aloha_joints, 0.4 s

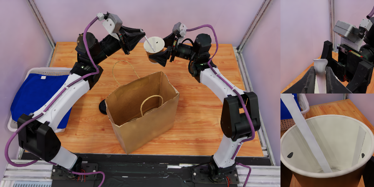R joints 15 105 80 30 -57 5, 448 -35 307, 31 95 5, 95 -31 -1, 79. L joints -25 87 81 24 31 -6, 395 25 447, 53 -81 26, -83 -56 -5, 12. Camera -162 11 959, 51 2 -86, 2 -100 0
[-0.429, 1.518, 1.407, 0.421, 0.546, -0.104, 0.14, 0.268, 1.831, 1.400, 0.520, -0.990, 0.088, 0.92]

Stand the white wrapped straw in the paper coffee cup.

[-0.427, 1.522, 1.405, 0.432, 0.545, -0.114, 0.42, 0.268, 1.831, 1.400, 0.520, -0.990, 0.088, 0.91]
